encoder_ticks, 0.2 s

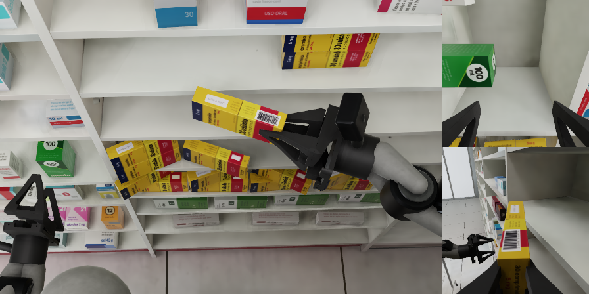R joints -1 74 -45 -137 30 -22 -17, 320 -3 171, 37 93 0, 93 -37 0, 16. L joints 40 38 16 -92 112 20 -42, 341 369 -89, 100 -9 1, -1 1 100, 70. Camera 16 70 810, 40 -1 -92, -3 -100 0
2040,2887,1539,490,2393,1798,1858,16,2503,2481,2230,1003,3325,2276,1569,70

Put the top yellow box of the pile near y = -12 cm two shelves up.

2021,2902,1538,472,2408,1807,1861,10,2503,2481,2230,1003,3325,2276,1569,69
